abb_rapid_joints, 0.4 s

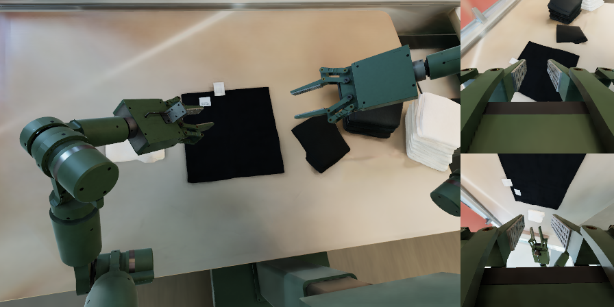R joints 156 -112 61 75 46 -95 -36, 469 56 282, 13 71 -70, -97 -4 -23, 48. L joints -111 -76 97 -127 -52 102 28, 484 276 210, 37 -63 -69, -89 -44 -9, 39. Camera 214 308 774, 29 -15 -95, -13 -99 12
T_ROB_R: MoveAbsJ [155.5,-112.1,60.7,75.4,46.3,-95.1,-35.9], vmax, fine, tool0;
T_ROB_R: g_MoveTo 48.4;
T_ROB_L: MoveAbsJ [-111.2,-76.4,96.6,-126.6,-52.3,102.1,27.6], vmax, fine, tool0;
T_ROB_L: g_MoveTo 39.3;

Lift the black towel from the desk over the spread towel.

T_ROB_R: g_MoveTo 49.6;
T_ROB_L: MoveAbsJ [-120.5,-77.4,96.5,-125.5,-64.8,111.0,28.3], vmax, fine, tool0;
T_ROB_L: g_MoveTo 40.1;
